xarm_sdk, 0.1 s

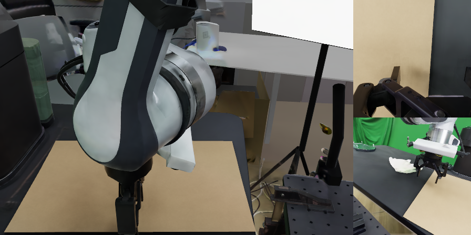R 431 -142 35, -2 -1 -100, -19 98 -1, 84. Camera 281 261 476, 16 -86 -49, -98 -19 0
arm.set_servo_cartesian([431.0, -141.9, 34.6, -179.6, -1.3, -168.8])
arm.set_gripper_position(850)

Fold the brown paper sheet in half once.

arm.set_servo_cartesian([439.5, -145.1, 24.5, -179.7, -0.2, -168.5])
